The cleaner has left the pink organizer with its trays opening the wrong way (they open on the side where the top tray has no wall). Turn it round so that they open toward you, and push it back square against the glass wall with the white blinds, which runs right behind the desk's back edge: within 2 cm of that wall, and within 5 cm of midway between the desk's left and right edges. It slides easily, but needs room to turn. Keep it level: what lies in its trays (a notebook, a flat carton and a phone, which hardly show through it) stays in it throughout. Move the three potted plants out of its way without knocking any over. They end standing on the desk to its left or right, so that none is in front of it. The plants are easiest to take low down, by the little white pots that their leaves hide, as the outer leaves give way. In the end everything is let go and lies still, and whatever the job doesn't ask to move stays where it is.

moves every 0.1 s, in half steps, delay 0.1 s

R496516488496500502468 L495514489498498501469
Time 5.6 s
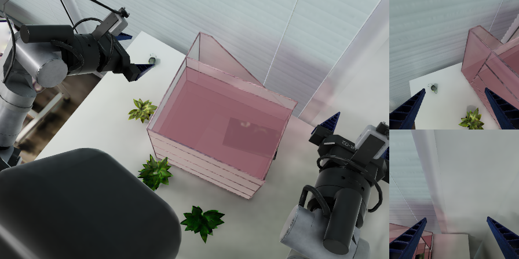C569 R583676319548529583586501450103e525696220 L464709383566559547558499419104e385693303

R493532477495500503468 L490528480497496504469
R484562454487500506482e502504432 L481558458496494504482
R478582437484498508500e498502411 L473578442494492505500
R469594428481496507500 L467594429491490509500
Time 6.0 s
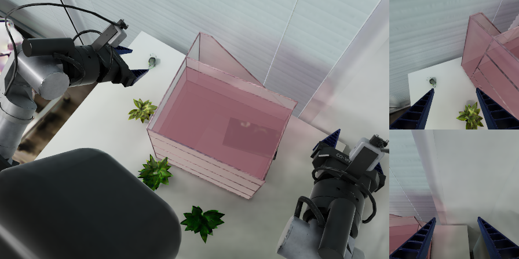C569 R581685313547536581586501450072e524697212 L461717378562562548562500421074e384695295

R463596427482498509500 L466594428491488509500
R458594425484498508500 L467598425491488509500
R453592425486496507500e453490405 L465598426491488509500e478484417
R446590424486496507500e450480404 L471586434493490508500e470478441
